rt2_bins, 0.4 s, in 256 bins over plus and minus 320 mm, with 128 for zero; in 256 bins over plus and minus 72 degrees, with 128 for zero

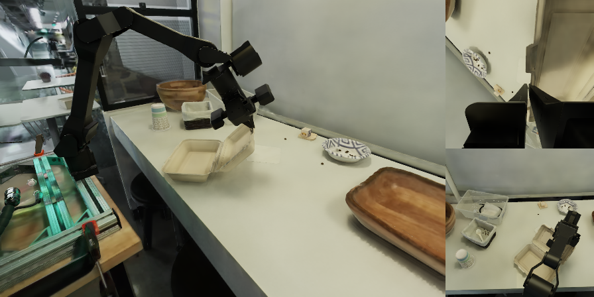R 417 -281 152, 52 -16 -84, -56 68 -48, 1. Camera -60 -685 392, 59 67 -45, 74 -67 -3

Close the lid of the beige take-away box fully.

0 123 137 136 108 111 132 255
